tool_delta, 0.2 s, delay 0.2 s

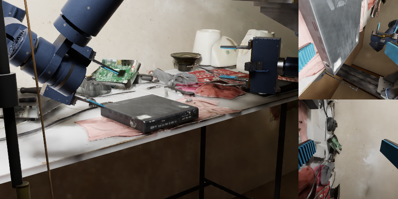R 227 247 1341, -92 0 39, 0 -100 0, 85. L -115 288 1178, 82 46 33, 38 -88 29, 92. Camera 394, 0 26 97, 100 0 0

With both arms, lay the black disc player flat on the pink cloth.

done
